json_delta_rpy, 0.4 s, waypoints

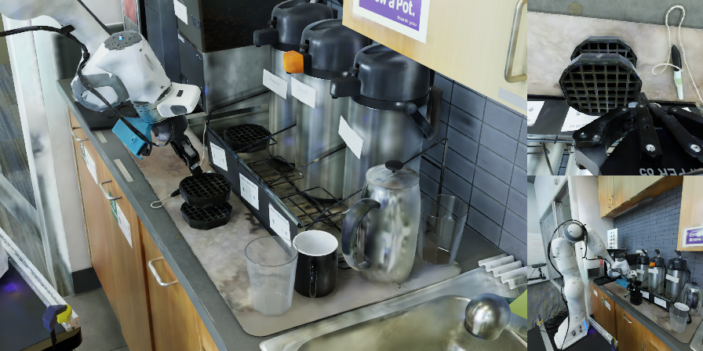R 444 -182 246, 40 -7 -92, 18 98 1, 1. Camera -307 -1317 973, 56 67 -48, 77 -64 -1

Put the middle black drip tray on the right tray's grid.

{"arm": {"position": {"x": 0.0, "y": 0.5, "z": -34.2}, "rotation": {"roll": 0.1, "pitch": -0.2, "yaw": 0.2}, "grip": 0.00}}
